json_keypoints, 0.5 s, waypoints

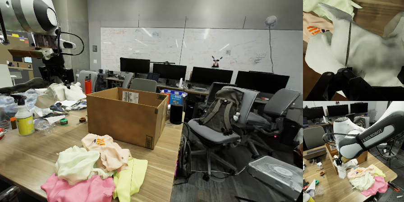R 488 211 331, 15 -2 -99, 2 100 -1, 63. Camera 8 -268 464, 96 13 -26, 16 -98 9
{"arm": {"points": [469.5, 213.2, 449.4, 487.1, 169.7, 331.5, 488.4, 252.6, 330.2]}}

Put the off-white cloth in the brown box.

{"arm": {"points": [548.5, 175.2, 511.7, 572.7, 152.9, 394.3, 574.5, 195.5, 394.3]}}
